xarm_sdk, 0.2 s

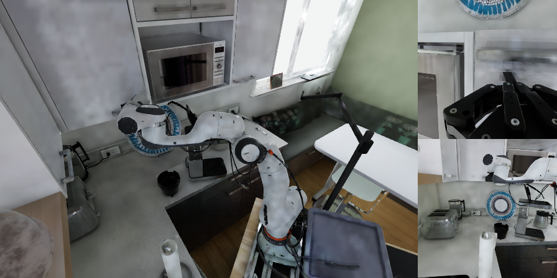R 810 -55 758, 63 -76 -19, 77 64 -2, 1. Camera 72 612 1208, 35 -72 -60, -90 -44 0
arm.set_servo_cartesian([809.7, -55.0, 758.0, -174.4, 79.2, 135.3])
arm.set_gripper_position(6)

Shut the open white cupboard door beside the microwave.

arm.set_servo_cartesian([813.8, -63.0, 769.6, -178.2, 80.0, 131.0])
arm.set_gripper_position(4)
